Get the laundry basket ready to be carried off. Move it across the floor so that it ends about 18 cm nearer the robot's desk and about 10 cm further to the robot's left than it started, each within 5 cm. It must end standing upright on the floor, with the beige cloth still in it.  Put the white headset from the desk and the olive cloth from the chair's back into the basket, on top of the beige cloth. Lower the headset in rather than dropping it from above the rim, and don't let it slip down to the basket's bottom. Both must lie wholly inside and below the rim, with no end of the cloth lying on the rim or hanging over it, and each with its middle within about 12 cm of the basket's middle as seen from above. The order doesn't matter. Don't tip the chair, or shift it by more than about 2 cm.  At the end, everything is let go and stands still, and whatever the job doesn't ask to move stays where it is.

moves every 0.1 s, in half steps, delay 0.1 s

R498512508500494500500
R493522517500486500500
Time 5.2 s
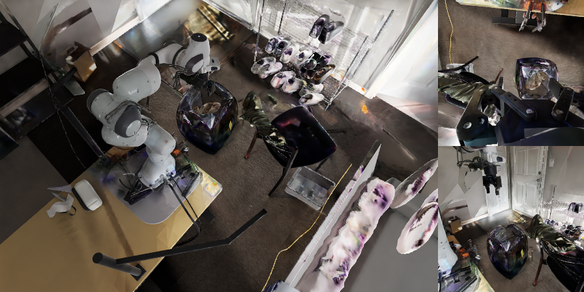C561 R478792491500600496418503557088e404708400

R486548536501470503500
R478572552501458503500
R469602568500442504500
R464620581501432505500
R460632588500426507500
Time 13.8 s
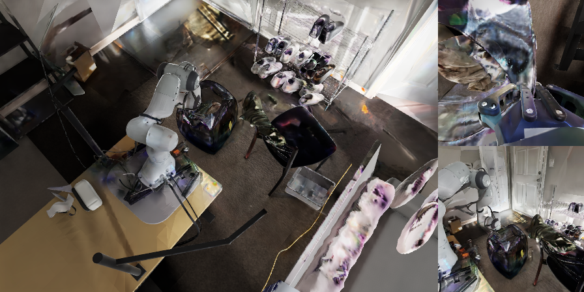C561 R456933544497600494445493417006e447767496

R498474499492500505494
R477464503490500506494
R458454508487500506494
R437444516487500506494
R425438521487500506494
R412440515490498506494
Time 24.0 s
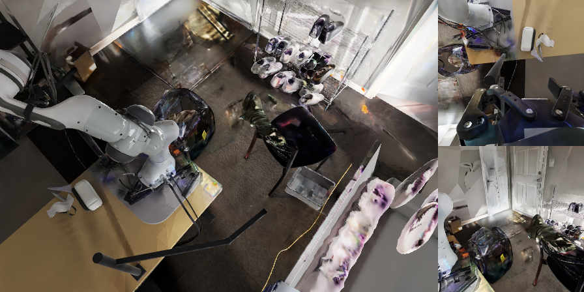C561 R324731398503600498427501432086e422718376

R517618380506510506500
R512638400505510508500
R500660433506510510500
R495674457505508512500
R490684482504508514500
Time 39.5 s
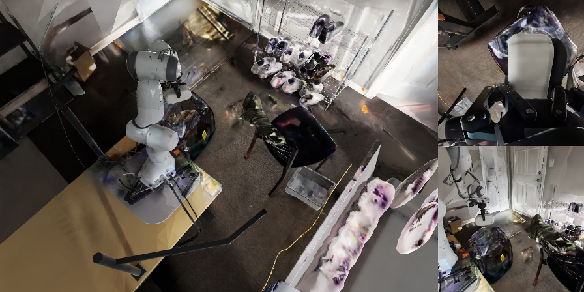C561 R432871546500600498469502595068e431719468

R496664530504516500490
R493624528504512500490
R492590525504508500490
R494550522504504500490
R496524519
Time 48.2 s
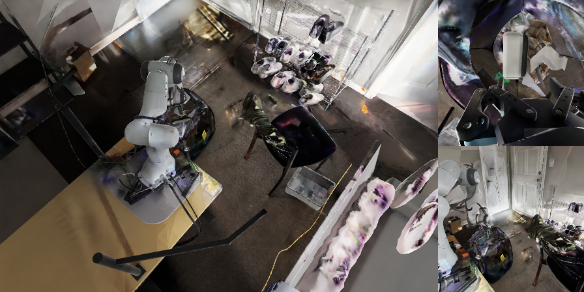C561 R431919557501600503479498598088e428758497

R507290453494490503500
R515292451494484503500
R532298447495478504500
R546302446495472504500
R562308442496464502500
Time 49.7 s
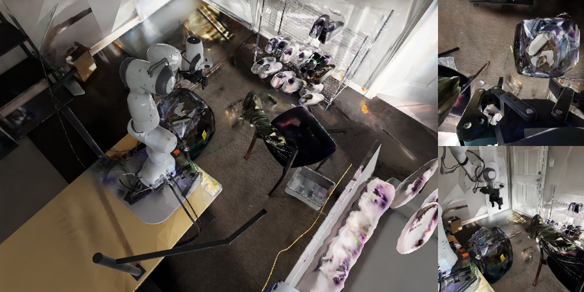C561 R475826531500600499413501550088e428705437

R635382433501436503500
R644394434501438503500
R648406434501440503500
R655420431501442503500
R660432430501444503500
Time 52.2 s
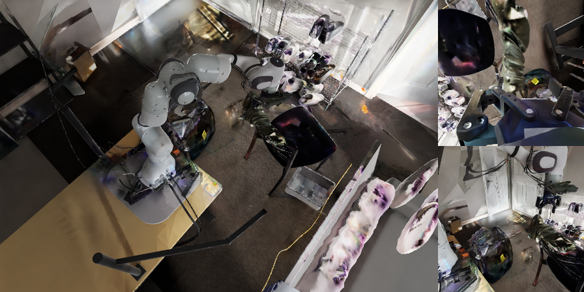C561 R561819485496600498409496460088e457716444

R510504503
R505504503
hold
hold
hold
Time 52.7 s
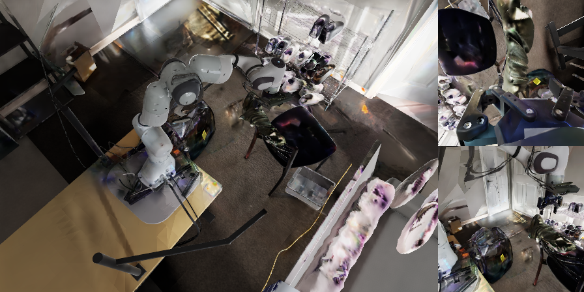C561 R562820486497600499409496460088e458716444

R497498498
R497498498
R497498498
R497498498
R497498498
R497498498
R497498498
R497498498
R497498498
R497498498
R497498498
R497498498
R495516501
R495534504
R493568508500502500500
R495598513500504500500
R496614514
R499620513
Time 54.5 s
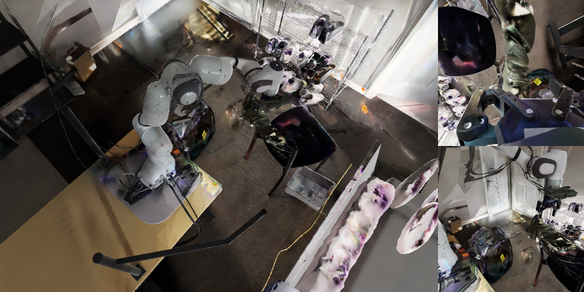C561 R560831487496600499408496460088e460718446

R501612510
R505602508
R506592506
R507588504
R505578503
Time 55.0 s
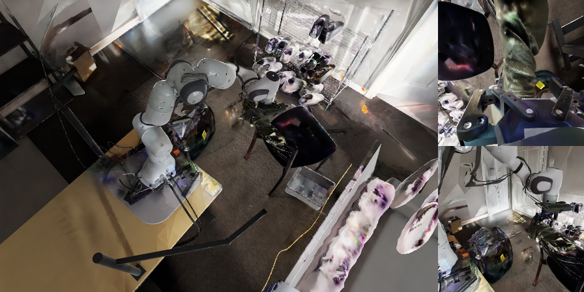C561 R560848487497600499408496461088e465723450

R503570502
R501552503
R501534503
R501522503
R501514503
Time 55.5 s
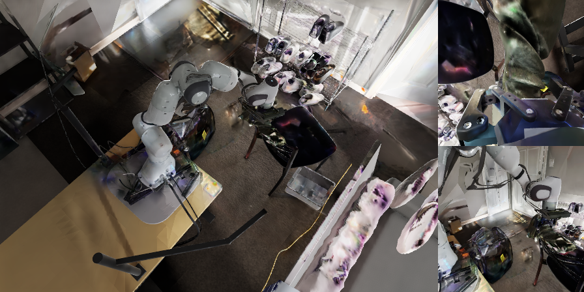C561 R561854487497600498408497462088e468726451

R501514503
R501514503
R501512503
R501512503
R502508501
R502504501
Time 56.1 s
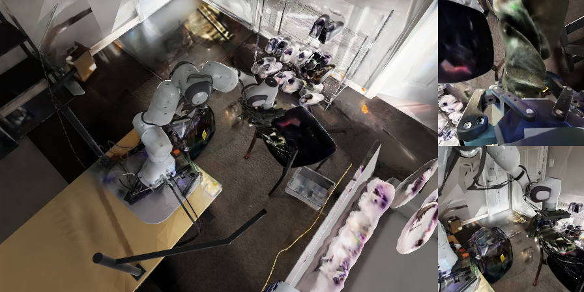C561 R560856488497600499408497461088e468726452

hold
hold
hold
hold
hold
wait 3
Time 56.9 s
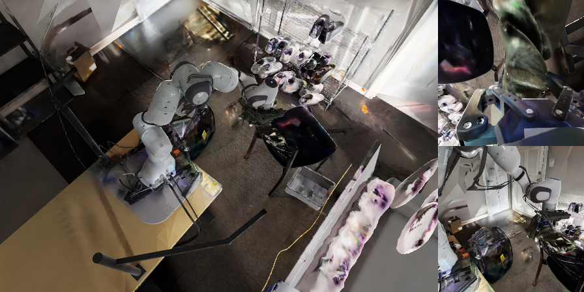C561 R561856488497600499408497461088e469727452

hold
hold
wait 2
R498500499499502502460
R498500499499502502460
R498500499500502500460
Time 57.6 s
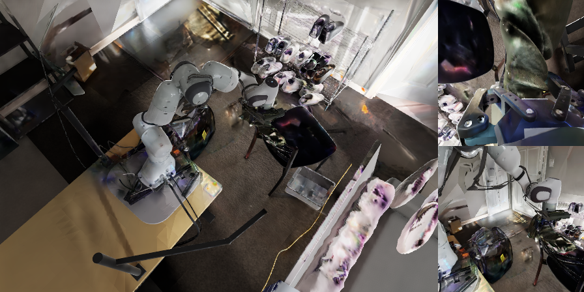C561 R561855488496600499408496461078e469727452

R498502499500502500460
R497502498498502499460
R497502498498502499460
R497502498498502499460
R497502498
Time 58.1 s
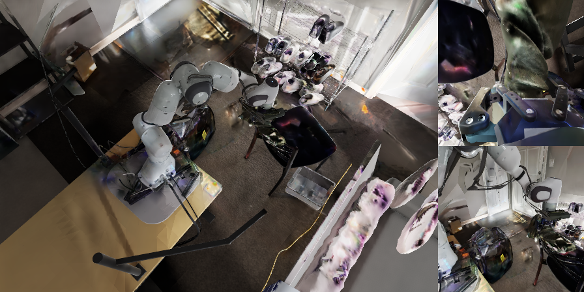C561 R561855488496600499408496462076e469727452

R497502498
hold
hold
hold
hold
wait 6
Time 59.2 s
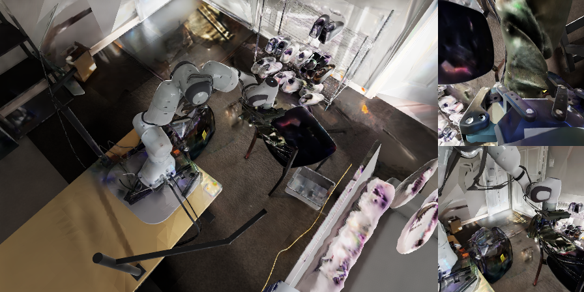C561 R561856488497600498408496462076e469727452

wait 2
R497486498500498504490
R497472498498498508490
R498452496497498510490
R496432495496498514490
R499416490497498512490
R499404486498498511490
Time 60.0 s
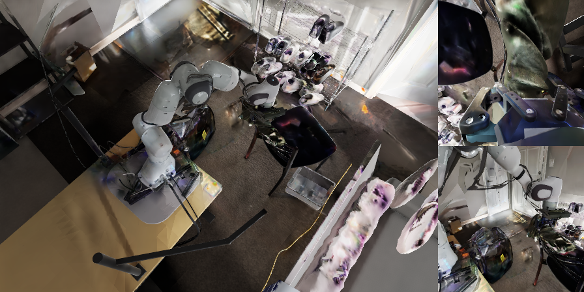C561 R561852488494600496408493462076e468726451

R501398479498498508490
R502398478499498506490
R500398477500496507490
R497400477501496505490
R497398473500496507490
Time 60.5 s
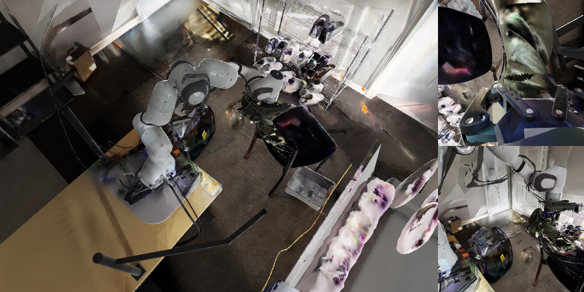C561 R562839485493600495408492462076e465722448

R497396466502494508490
R499398458502494508490
R502398453503492506490
R504400449501492505490
R507402446501492505490
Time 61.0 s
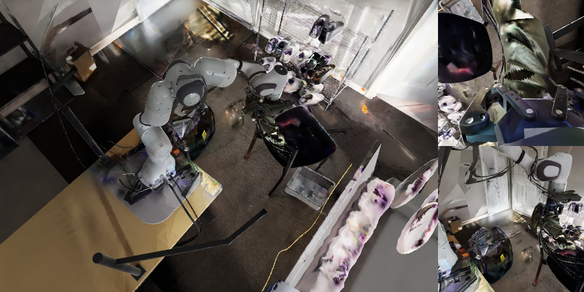C561 R564826478493600495408492461076e462719444

R507400446500490507490
R507398446500490507490
R506386450501490505490
R504376454501490505490
R502360466501492505490
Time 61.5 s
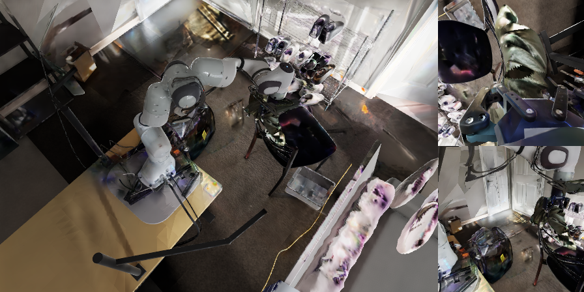C561 R566813470493600494409491459075e459716440

R499348474501492505490
R493340489502492504490
R490338501503492499490
R454364531503494499490
R421390555503496499490
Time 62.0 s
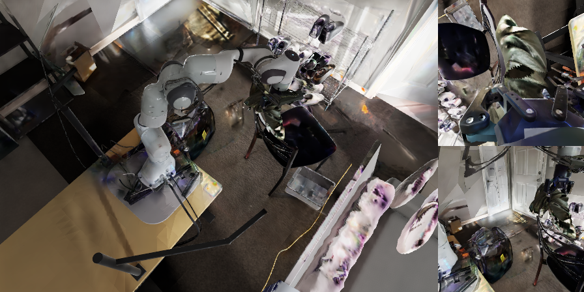C561 R562788469490599495409489459075e453712437

R383434584503500499490
R359468598504500498490
R340492598504502498490
R337502594505502496490
R342504590506504494490
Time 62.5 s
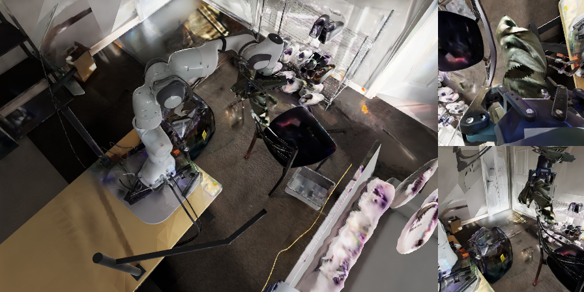C561 R539786486487599496408487463075e442707433

R345502589507504492490
R348502589508504491490
R350500592508504491490
R352500594510504492490
R352498596511506493490
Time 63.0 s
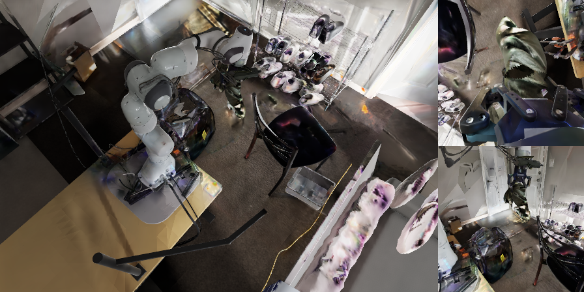C561 R509792504489599495406488467075e429704428

R353500599512506495490
R354500602512506495490
R357506604512506495490
R359512605512506495490
R362522604512506495490
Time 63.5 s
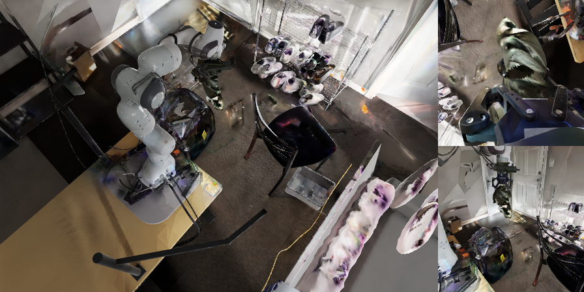C561 R479798522491600497405490472075e421703425

R363528602513506498490
R365540602513506498490
R370552602512504500490
R377570602511504502490
R383584600509504501490
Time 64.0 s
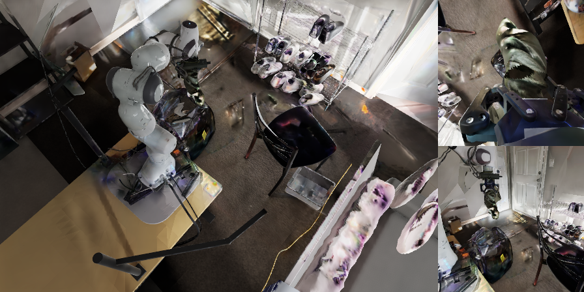C561 R449813537493600500403494477075e420704431

R393600595508502502490
R399612592508502502490
R407622587508500502490
R413628584508500502490
R420634580506500501490
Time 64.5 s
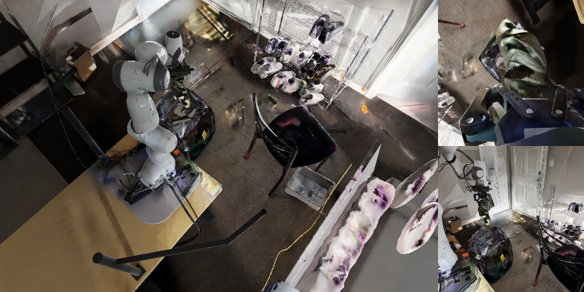C561 R431835547493600502402493479075e424707445

R424640581506500501490
R442642575506498501490
R454642573506498501490
R478624568506498501490
R495608564506500501490
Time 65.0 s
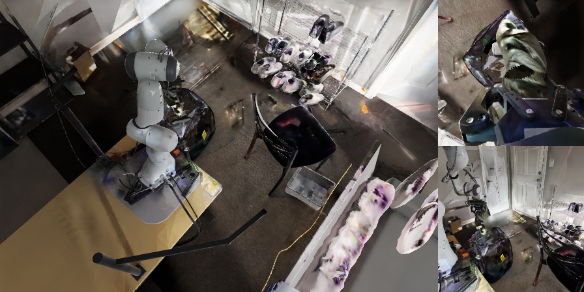C561 R417864550493600502402494480075e430716465

R506574561506500501490
R512548558507498500490
R513518557507498500490
R514498555507498500490
R513486552505498499490
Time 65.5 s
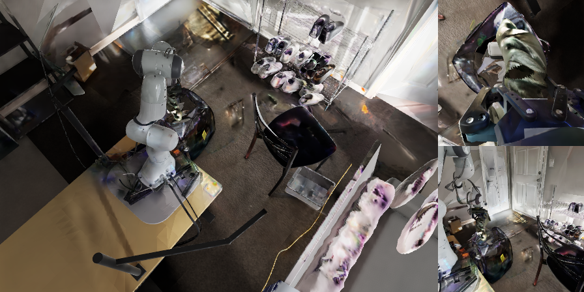C561 R416877552492600502402492481075e432725475

R514482548506498497490
R513484545506498497490
R514484543505498499490
R513488538
R509492524
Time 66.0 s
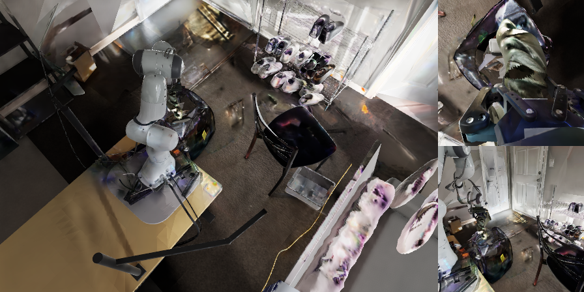C561 R417875557492600506402494481075e432725476

R506500510
R503504499
R501504494
R501502494
R503498495
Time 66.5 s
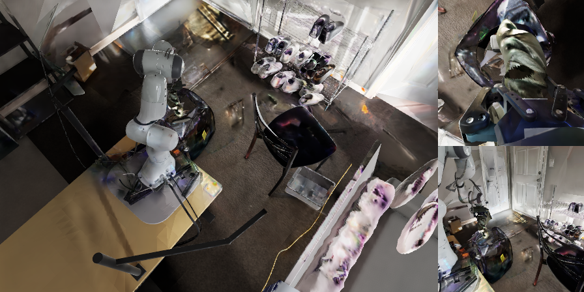C561 R418875558492600505402494480075e433726477

R502498497
R501496498
R501496498
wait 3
R498496499
R498496499
R498496499
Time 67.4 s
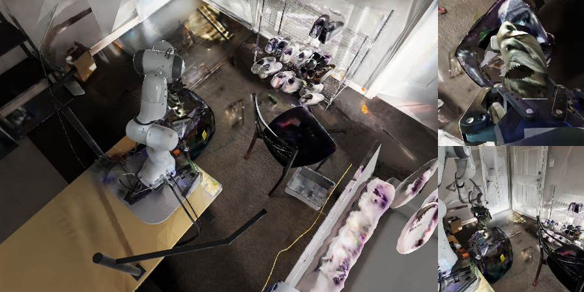C561 R418876558492600505402494479075e433726477

R498496499
R498496499
hold
hold
hold
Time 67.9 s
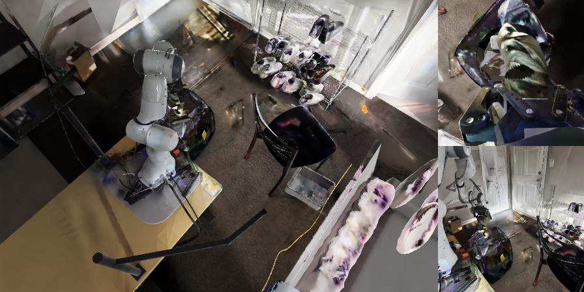C561 R418875558492600505402493479075e433726476

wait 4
R500514496
R502526492
R507550488
R512574484
R515600486
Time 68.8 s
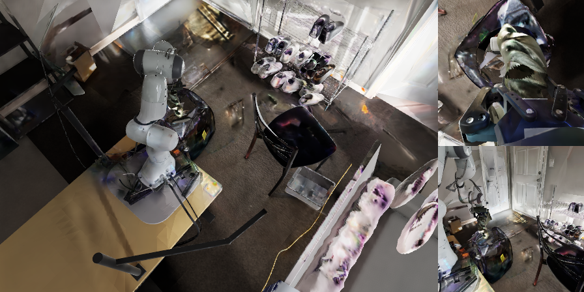C561 R419879556492600503402493480075e434728479

R517620487
R511630493
R505634499504496498490
R502636508505496496490
R501636514506496497490
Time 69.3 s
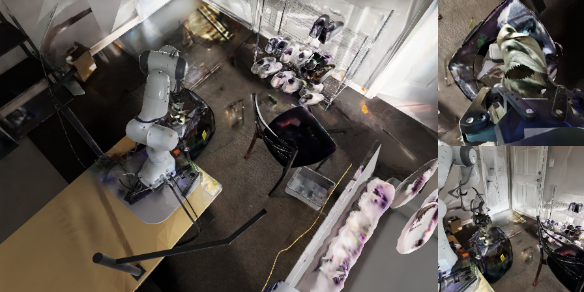C561 R421898551491600503402492480075e435739487

R499634518506498497490
R497632517505498496490
R495626516
R493622517
R491616515
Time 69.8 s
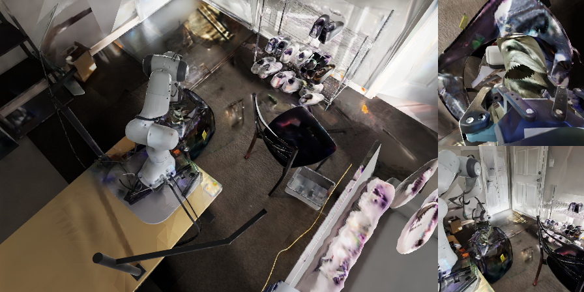C561 R420915551491600502402492480075e435753495

R492614514502498497490
R495610513
R496604511
R498596511505500496490
R498590508506500494490
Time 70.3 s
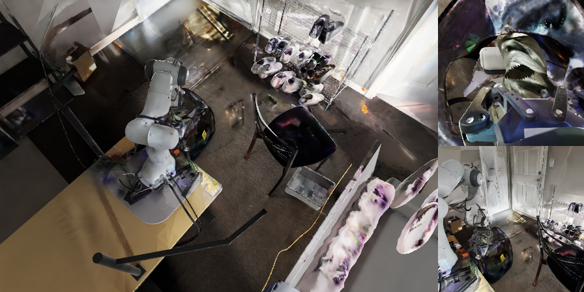C561 R418930552491600501402491480075e433766500

R499580506506498494490
R499576506506500494490
R499572506505500496490
R499570506506500497490
R499566506506500497490
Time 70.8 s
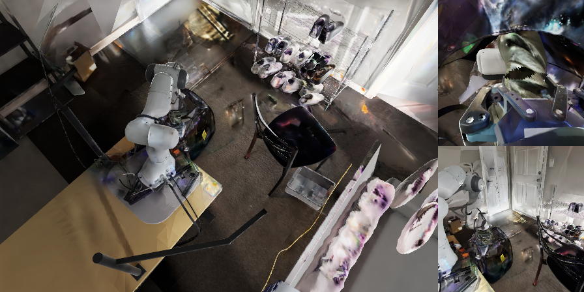C561 R418938551491600501402492480075e432774501

R500562504506500497490
R500552504506500497490
R500542504505498496490
R499534502505498496490
R500528500505498496490
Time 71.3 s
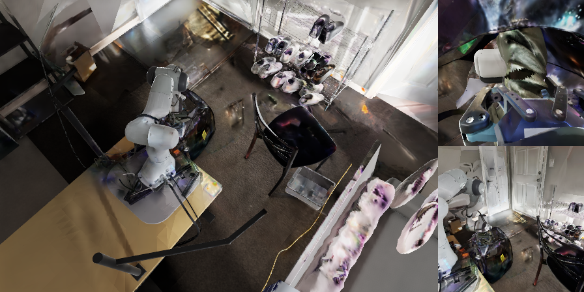C561 R418943552491600501402491480075e432779502

R500526500505498496490
R501526498505498496490
R501524498505498496490
R501520498
R502512501
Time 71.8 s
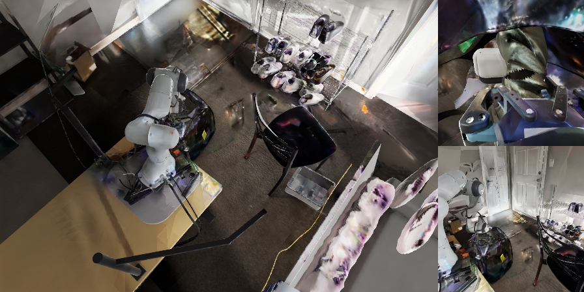C561 R418946552492600503403493479075e431781502

R502502501
R501496503
R502494501
R502494501
R503494499
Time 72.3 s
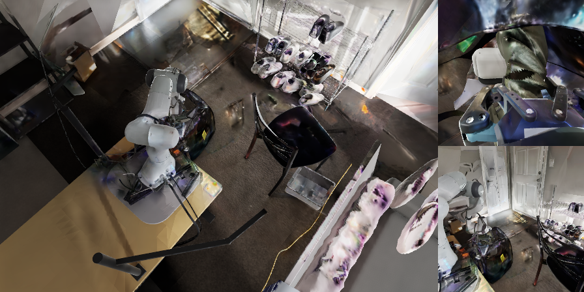C561 R418947552493600504402494479074e430783503

R501494498
R502494497
R500494496
R500494496
R500494496
R500494496
R500496496
R500496496
R500496493
R500498493
R500498493
R500500496
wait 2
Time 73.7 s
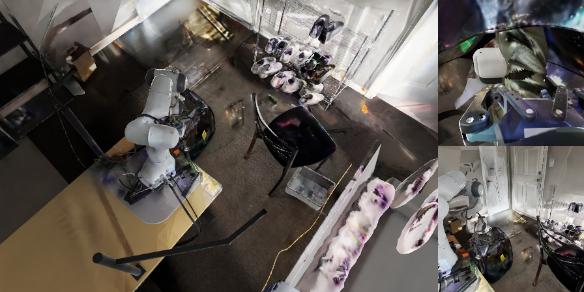C561 R418946552493600504402494479074e430782502

R500500500500500500514
R498500499500500500513
R498500499500500500513
R497500501500500500507
hold
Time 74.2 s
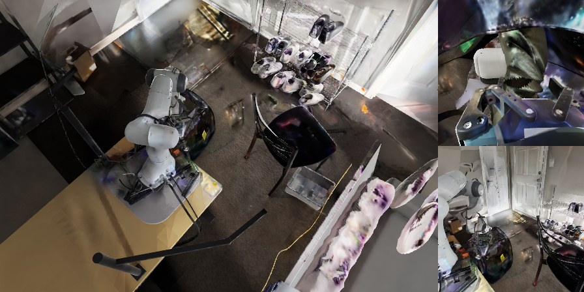C561 R418946552493600504402494479087e430782502

R497504498
R498504496
R497504498
hold
hold
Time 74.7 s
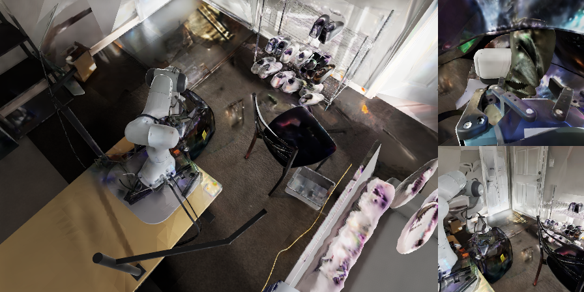C561 R418946552493600504402494479087e430781502

hold
R499486502
R499470502
R499432502
R500396500
R499354497
R501324491
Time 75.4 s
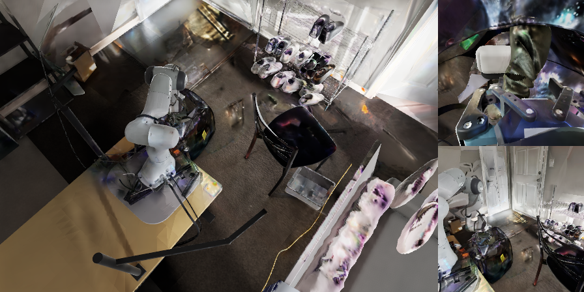C561 R418937554493600505403494478087e431772501

R506304482
R508294475495502501500
R515292467495502501500
R520292463
R522296462
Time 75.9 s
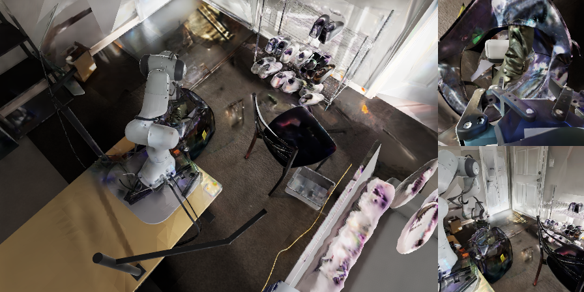C561 R418900554493600505402494479087e432742488

R524300463
R522322467
R519344472
R513382478
R509414485
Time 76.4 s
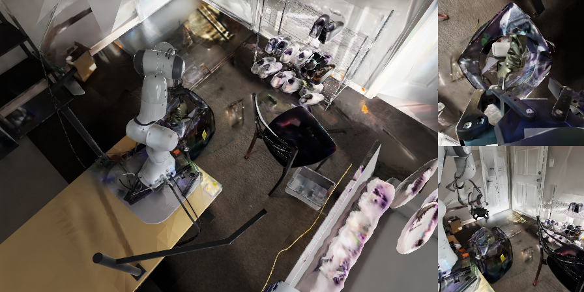C561 R421871550494600504402494480087e433723472

R505448491
R502472497
R502484501
R501490505
R502488508
